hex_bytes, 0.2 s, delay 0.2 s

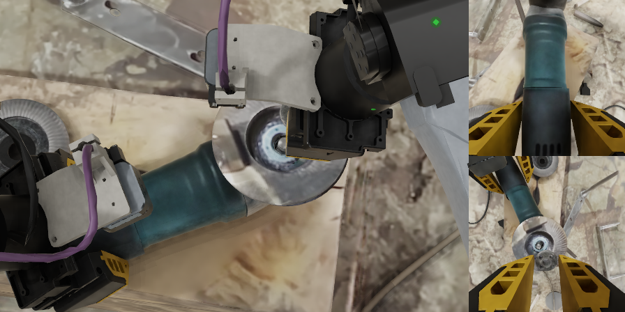R 43 808 286, -37 93 9, 4 -8 100, 29. L -117 908 217, 57 79 22, 38 -2 -92, 61. Camera 1091, -1 96 29, 100 1 0

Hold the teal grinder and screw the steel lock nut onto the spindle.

7FD8017FD8067FA806FFF800800800800800800C7A
